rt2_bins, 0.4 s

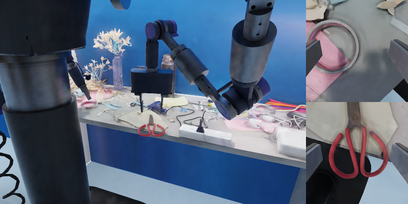R 329 -136 94, 12 6 -99, 29 -96 -2, 70. L 413 246 80, 24 -25 -94, -73 -68 -1, 70. Camera -386 -418 426, 87 33 -36, 36 -93 0

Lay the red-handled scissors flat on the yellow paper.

0 111 128 117 128 122 143 56 128 128 128 128 128 128 57
